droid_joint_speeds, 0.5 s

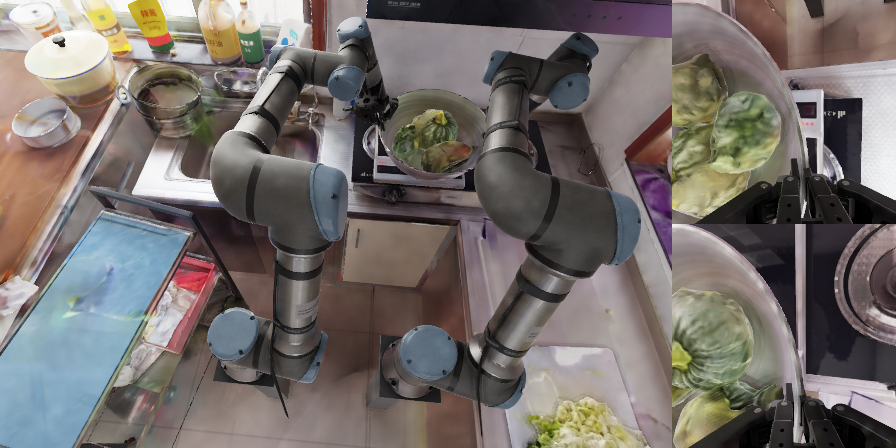R joints -103 -117 -67 -92 109 -14, 634 -414 272, 0 34 -94, 0 -94 -34, 8. L joints -98 -113 -74 -80 70 171, 632 -97 274, 1 -34 -94, 1 94 -34, 7. Camera -188 -9 1055, 51 2 -86, 8 -100 2

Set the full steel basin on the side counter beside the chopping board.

[-0.07, 0.05, -0.08, 0.01, -0.01, -0.07, 1.00, -0.07, 0.05, -0.09, 0.06, 0.00, -0.07, 1.00]
